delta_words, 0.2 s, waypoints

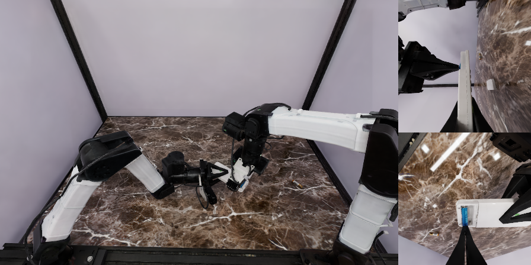R 153 529 399, -1 100 2, -77 -2 63, 0. L 86 557 430, 100 1 6, -1 100 0, 17. Camera 657, -1 64 77, 100 1 0

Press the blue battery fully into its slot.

R left 1 down 5 tipaway 0 L right 1 near 2 tipaway 0 close 17
